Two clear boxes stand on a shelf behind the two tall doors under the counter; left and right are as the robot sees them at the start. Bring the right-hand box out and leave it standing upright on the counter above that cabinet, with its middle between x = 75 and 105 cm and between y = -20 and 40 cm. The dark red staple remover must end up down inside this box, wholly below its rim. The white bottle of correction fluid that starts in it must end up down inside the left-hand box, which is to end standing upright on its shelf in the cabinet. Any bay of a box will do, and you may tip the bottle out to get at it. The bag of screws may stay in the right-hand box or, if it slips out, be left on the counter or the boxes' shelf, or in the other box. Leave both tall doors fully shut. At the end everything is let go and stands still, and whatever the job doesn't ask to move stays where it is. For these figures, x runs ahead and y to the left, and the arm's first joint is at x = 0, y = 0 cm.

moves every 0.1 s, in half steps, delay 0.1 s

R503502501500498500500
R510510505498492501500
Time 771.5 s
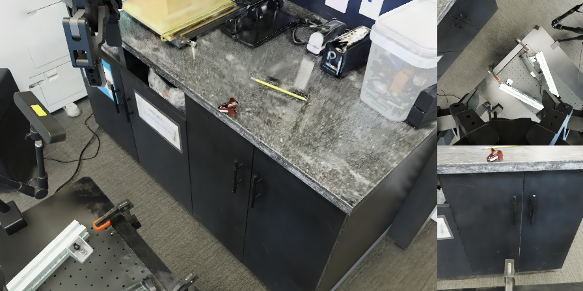C547 R463585364500600499494499400085

R518520511498484501500
R528534516497474503500
R535546523495464504500
R541560529494456506500
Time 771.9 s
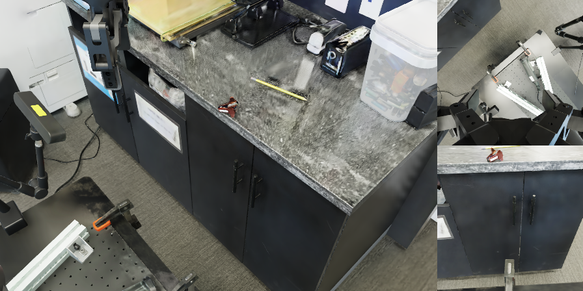C547 R467588366500600498505498400085

R545574536492450507500
R547586542492444509500
R544600547490438509500
R539610550490432509500
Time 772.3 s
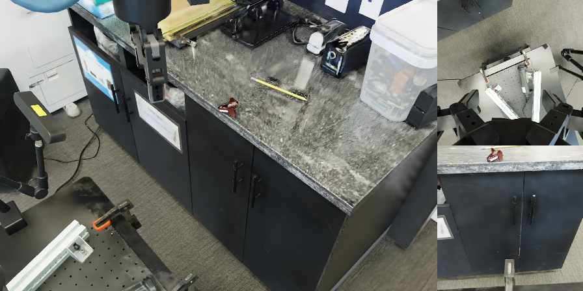C547 R476601373497600493537494407085

R534622552489428512500
R526632555490426514500
R518642555490424514500
R507648554490424514500
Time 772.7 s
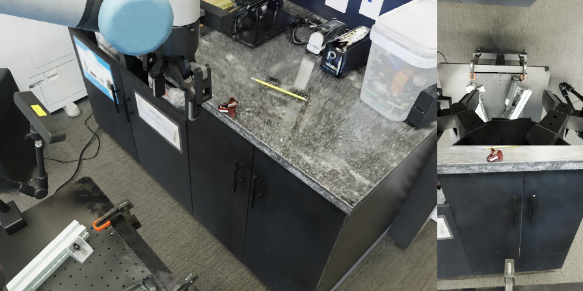C547 R483623383496599485575493434085

R498652551488422516500
R486654547489422518500
R476654541489422518500
R467652536489426518500
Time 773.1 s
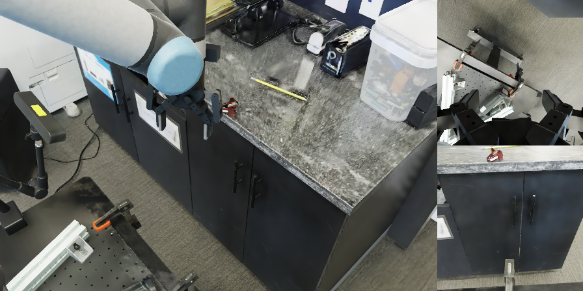C547 R483650393496597477597499477085

R460650527487428519500
R454642519489432518500
R449634512489434518500
R447622506489440518500
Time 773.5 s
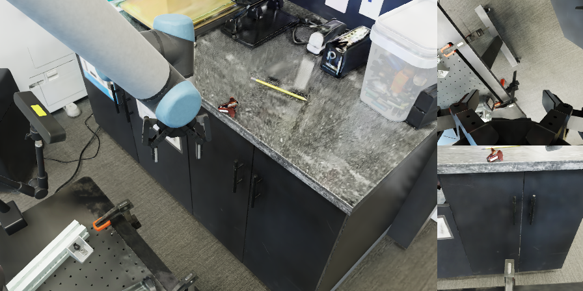C547 R477677398498595469597509522085

R448612502489446518500
R451596497490452516500
R456582493492460513500
R462566491493468511500
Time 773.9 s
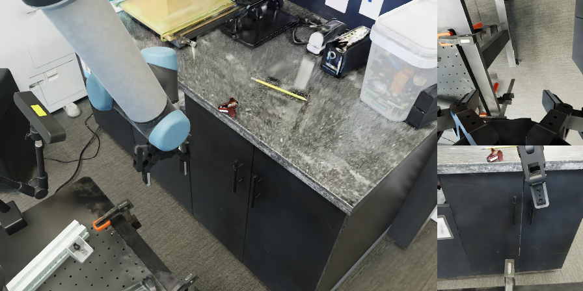C547 R468696399500593463583521552085

R470548493494476508500
R479530494497484505500
R487514494499492503500
R492506494
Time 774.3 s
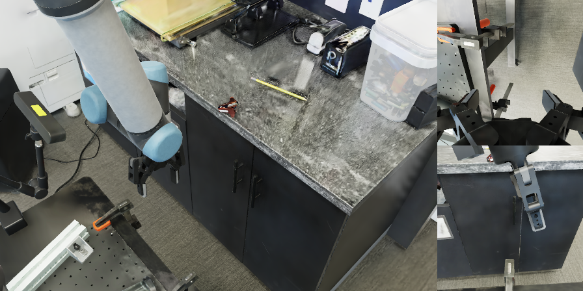C547 R465704399502592461574525563085

R492502496
R494502496
R494502496
R497502497
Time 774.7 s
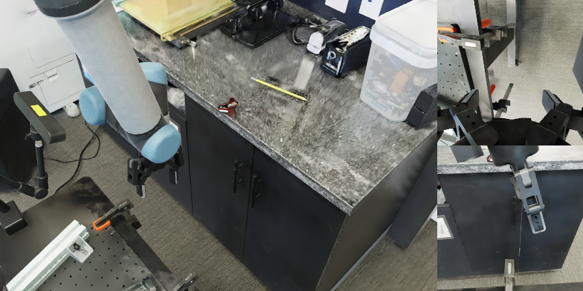C547 R464704398502592461573525563085

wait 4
R506504506500498500500
R522514524503488497500
R549526547510476491500
R571538572514462485500
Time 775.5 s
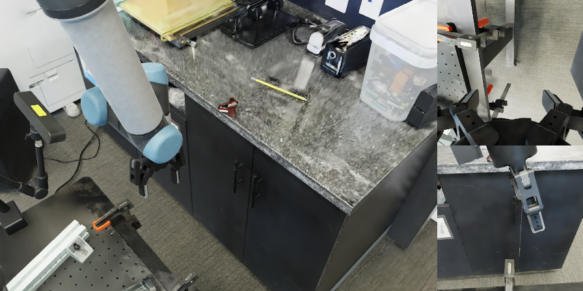C547 R466706401504592462571524566085

R588544591515452482500
R597548605514444477500
R599548613512440473500
R595546612510438467500
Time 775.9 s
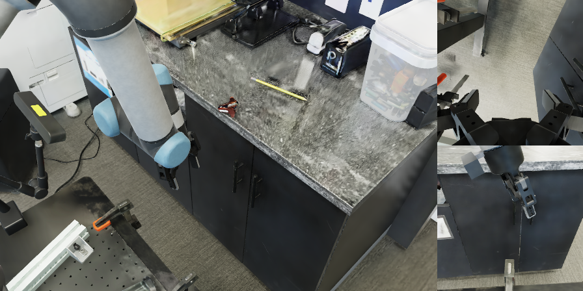C547 R482714417526594476549509587085

R585540607506440467500
R573534596504444465500
R559528584500450466500
R545522569498456467500
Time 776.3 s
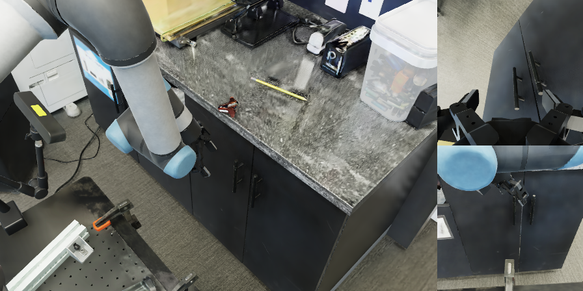C547 R497721436551586494514499599085

R532516555497464470500
R520510538499474477500
R511506522500484485500
R505502509500494494500
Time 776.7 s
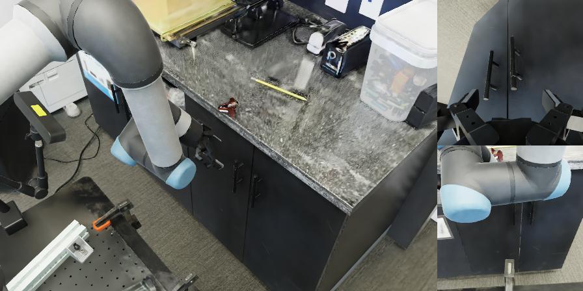C547 R503724445565576505494500600085

R501500504
hold
hold
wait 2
R505504503500500500460
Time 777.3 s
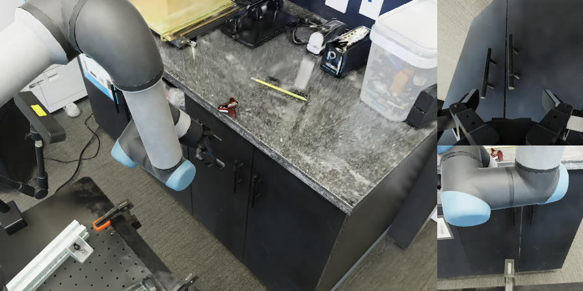C547 R503724446567574506491500600085

R509508501500500500460
R511510503500500500460
R513510500500500500460
R513512500500500500468
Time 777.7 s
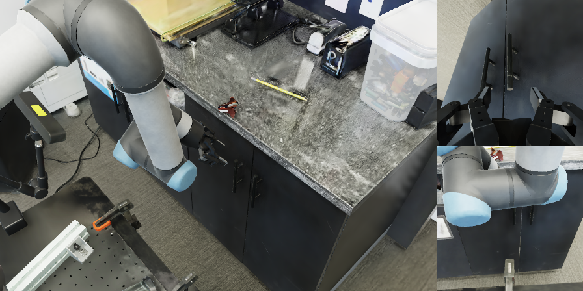C547 R504725447567574506491500600048

R514512498500500500479
R518516498500500500492
R525520498
R527524500
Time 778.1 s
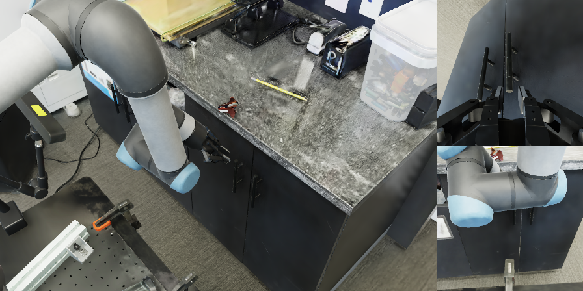C547 R507727447567574507490500600022

R527524498
R527524498
R527526498
R527526498
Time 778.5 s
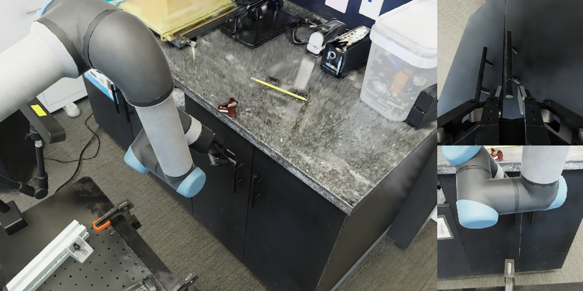C547 R511732448567574507490500600021

R525524498
R518516496
R511508496
R494504489499506504500
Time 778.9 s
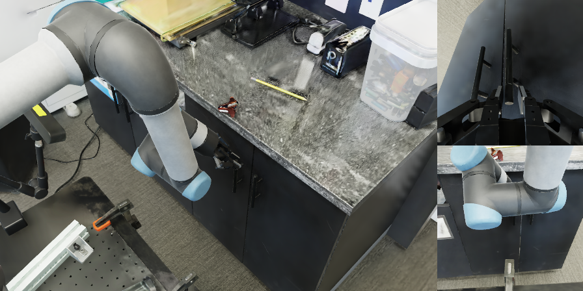C547 R514735448567574507490500600021

R484502484499510509500
R474500479499514511500
R476496483499514511500
R476494483501514508500
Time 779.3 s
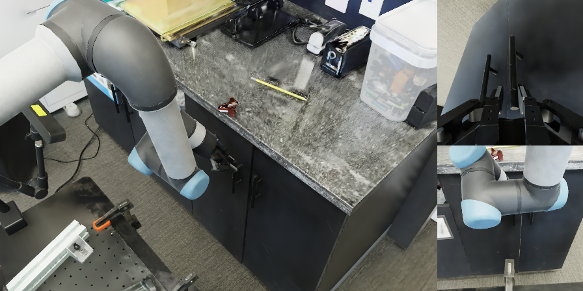C547 R511736445563578502496500600021

R481494487500512506500
R481492487501512504500
R479492488501512504500
R475492487501514504500
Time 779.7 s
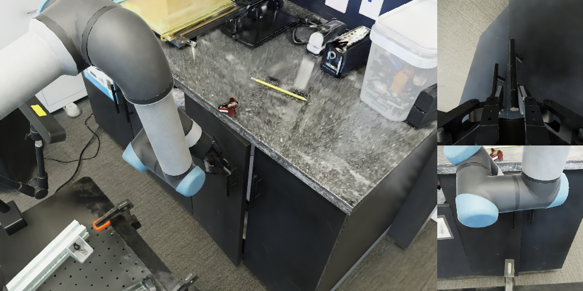C547 R506736442560580497504500600021

R475492487499514504500
R475492487499514504500
R474492490501512502500
R474492490502514499500
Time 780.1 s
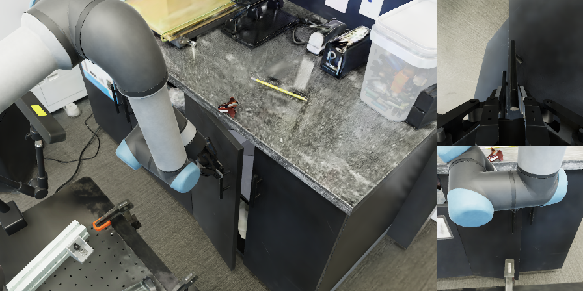C547 R501736440557582492513501599021

R474492490502514499500
R472492490500514500500
R472492492500514500500
R472492492499514498500
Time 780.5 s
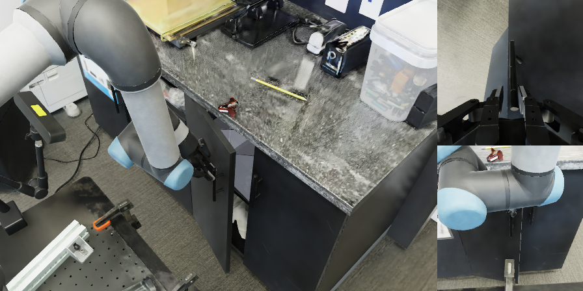C547 R495736438556582488521500598021

R477492493500512500500
R477492493500512500500
R475492493500512500500
R471492495501514497500
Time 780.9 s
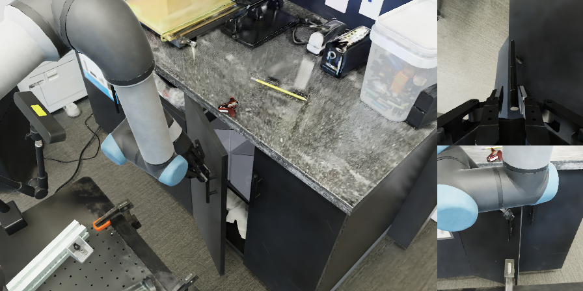C547 R490736436554582483529501596021

R471492495501514497500
R471494495502514499500
R471494495500514500500
R475494495500512500500
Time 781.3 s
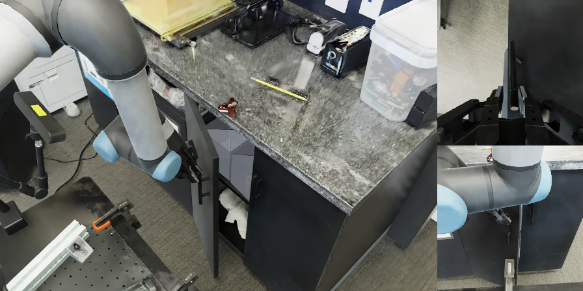C547 R484736435553582479537500593021

R474492498500512500500
R472492498500512500500
R468492500500514500500
R470494499499514498500
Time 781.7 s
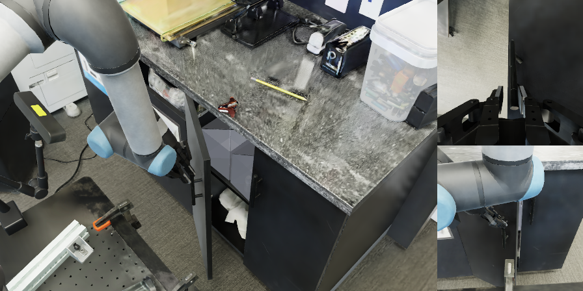C547 R479736434551582475544500590021

R470494499499514498500
R471494501500514500500
R473494500500512500500
R473494502500512500500
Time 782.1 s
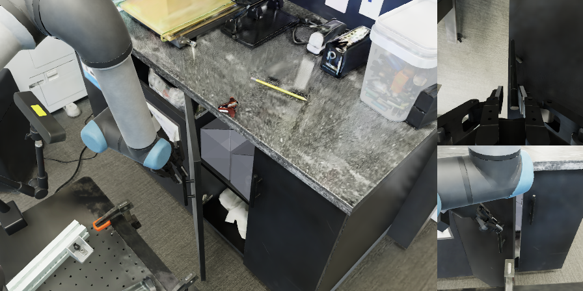C547 R473736434549582470552501586021

R472494503502512499500
R470494503502514499500
R470494505500512500500
R470494505500514500500
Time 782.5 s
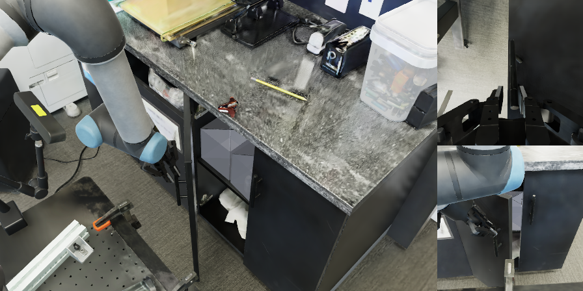C547 R467736434546582467558500581021

R468494506500514500500
R472494505502512499500
R473494507500510500500
R473494509500512500500
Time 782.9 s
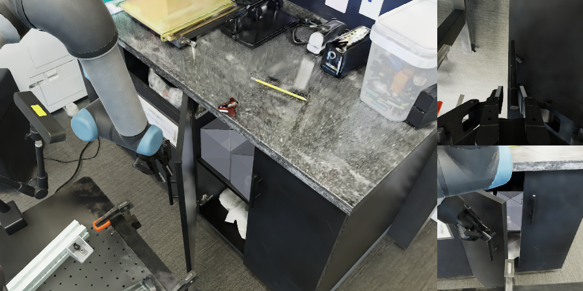C547 R462736435544582463564500577021

R470494510500514500500
R470494510502514499500
R470494512502514499500
R470494512500514500500
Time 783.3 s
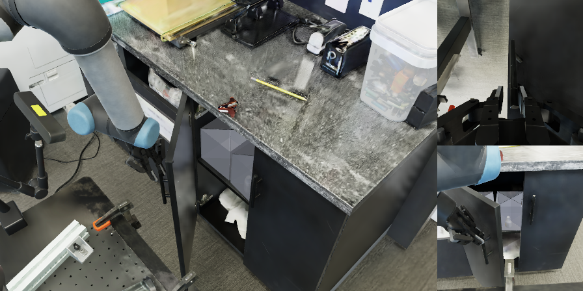C547 R456736436541582459570500571021

R474494510500512500500
R472494511500512500500
R473494513502512499500
R469494516502514499500
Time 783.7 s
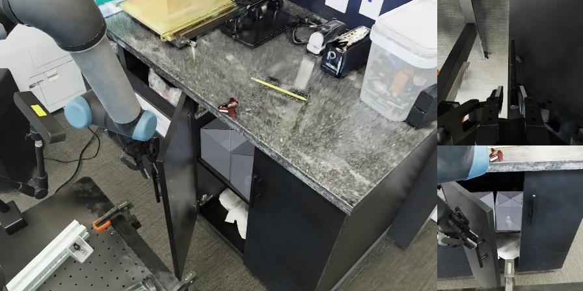C547 R451736437537582456576501565021

R471494515502514499500
R469494516500514500500
R469494516500514500500
R473494515500512500500
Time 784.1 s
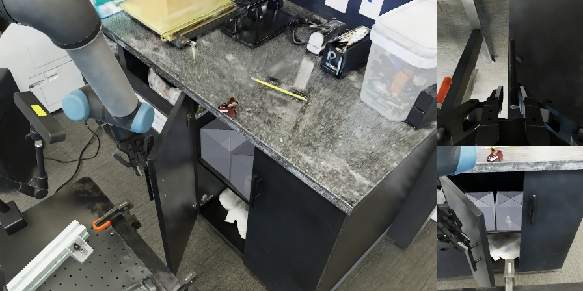C547 R445736440533582453581500558021

R476494516502512499500
R474494517502512499500
R473496519502514499500
R471496520500514500500
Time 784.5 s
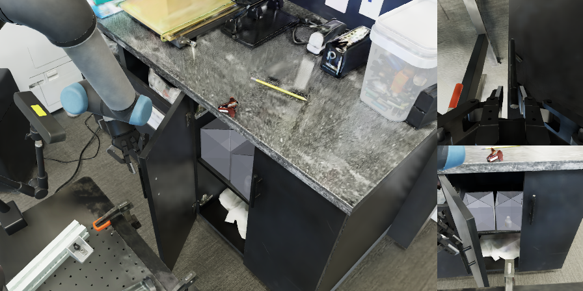C547 R441735442530582451585500553021

R473498519501514502500
R470498518501512502500
R475500514500512500500
R474500517500512500500
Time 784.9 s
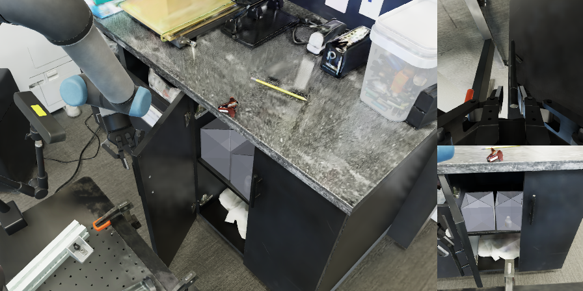C547 R436735446525582449590500544021

R474500517500512500500
R473500519500512500500
R473502519500514500500
R473502519500514500500
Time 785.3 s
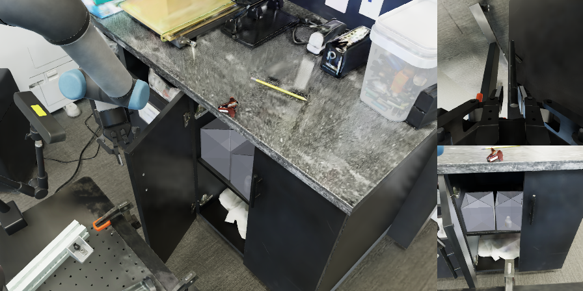C547 R431735449522582447593500538021

R473502519500514500500
R478502516498512501500
R478502516498512501500
R476502518501512502500
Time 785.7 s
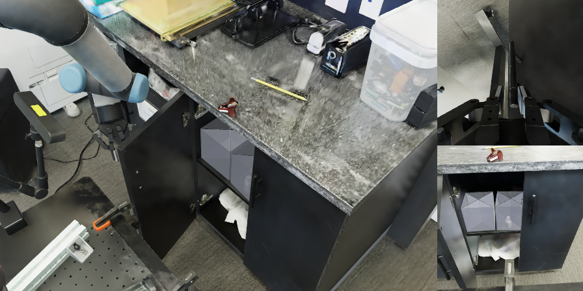C547 R427735452518582445595500530021

R474502523500514500500
R476502522500514500500
R476502522500514500500
R477500520501512502500
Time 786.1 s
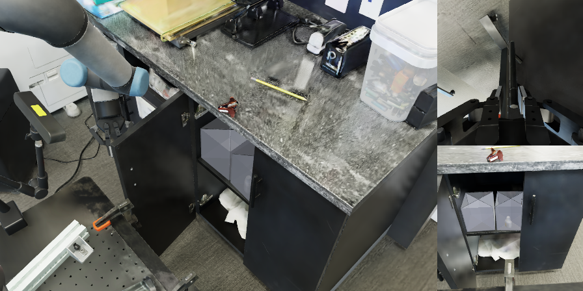C547 R423735457513582444598500522021

R478500517500510500500
R486492509498506501500
R492484502
R497474499
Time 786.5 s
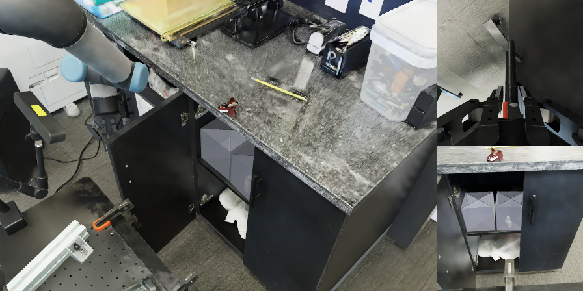C547 R420734460509582443599500516021

R500466500
R501462502
R501462502
R503462501
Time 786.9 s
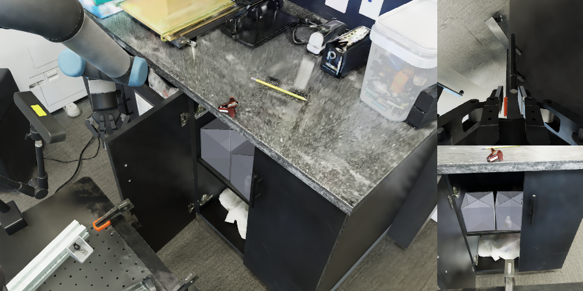C547 R419729459509581443599500516021

R503468501
R503478503
R503488503
R503492501
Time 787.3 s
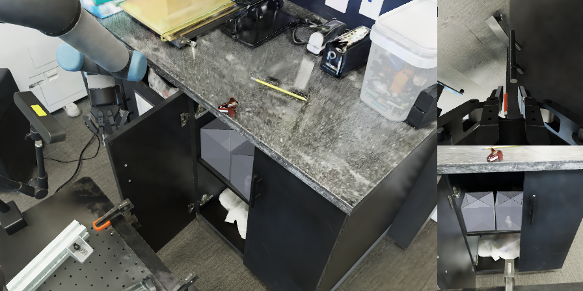C547 R419725459509581443599500516021

R503492503
R503492503
R501492504
R501496502
hold
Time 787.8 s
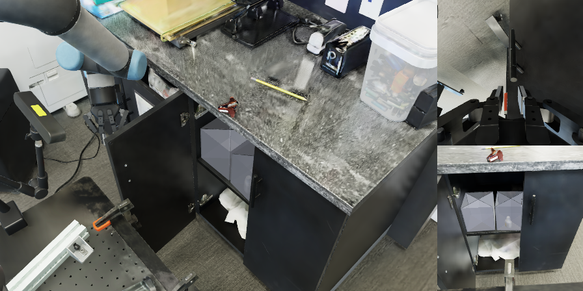C547 R419725459509582443599500516021

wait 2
R503498501
R503494503503496503500
R504490505507490508500
R507484508510482511500
R507478510513474515500
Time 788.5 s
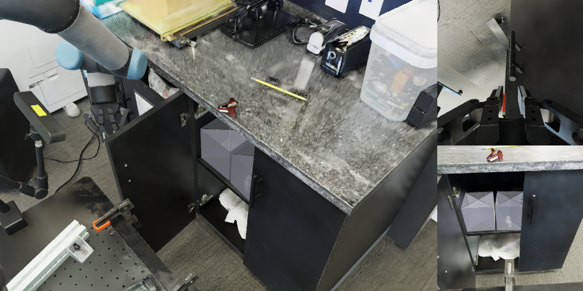C547 R420723460509583446598503520021

R510472511516468516500
R510466511518464517500
R512462511518460517500
R511458509518456517500
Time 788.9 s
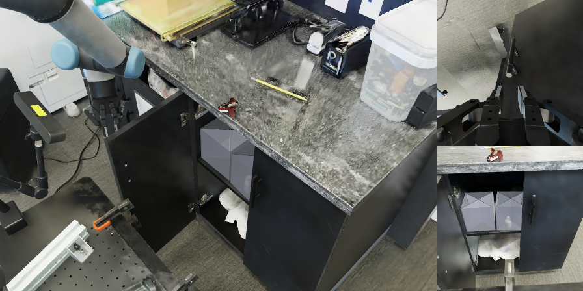C547 R421719462510589455592509537021

R511454509520452517500
R511452507521450514500
R510448505521448512500
R509448503520448508500
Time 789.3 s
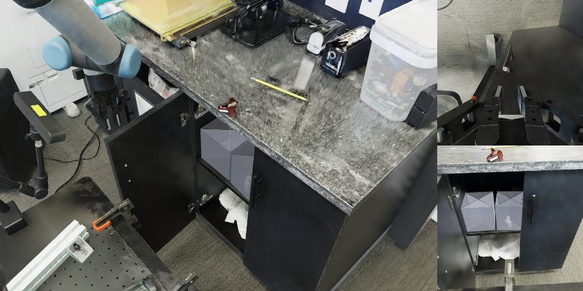C547 R424710464512595472573511567021

R509446501519450507500
R508448499516452503500
R506450498515456501500
R506456498513460500500
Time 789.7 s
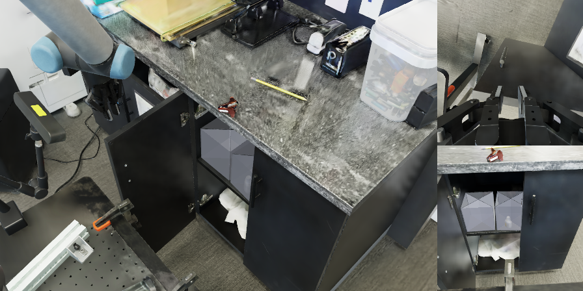C547 R425700464515598487548504588021

R505460496512464498500
R505468496510470499500
R503476495508478498500
R501486497504488499500
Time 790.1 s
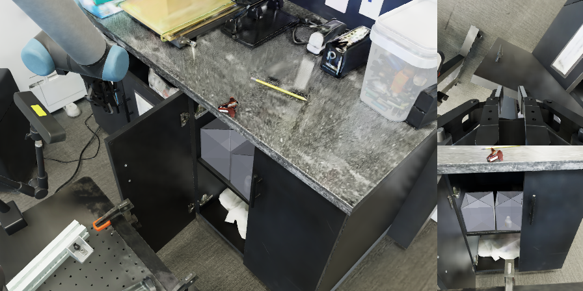C547 R426693463517599498527497596021

R499494498
hold
hold
hold
